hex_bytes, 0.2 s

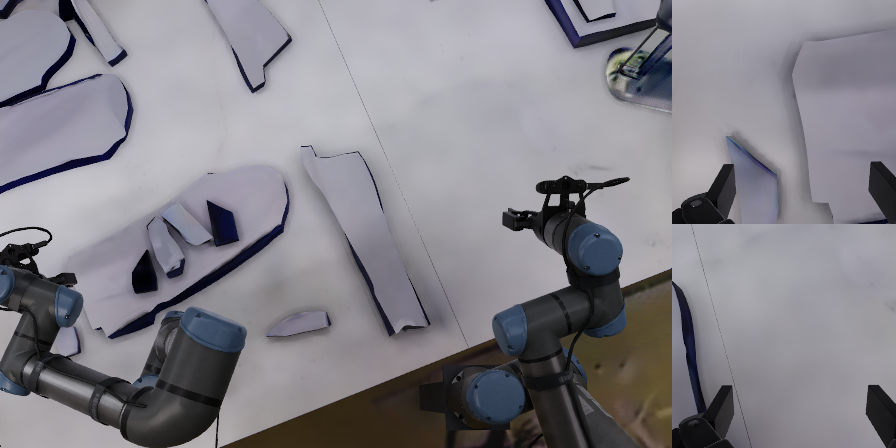R 404 1224 375, -3 87 49, 100 2 4, 88. L -686 1486 257, -8 99 14, 93 3 36, 88. Camera 1657, 0 96 27, 100 0 0

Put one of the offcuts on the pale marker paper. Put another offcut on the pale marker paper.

80080080080080080000056169CA9A7E06E86F8000
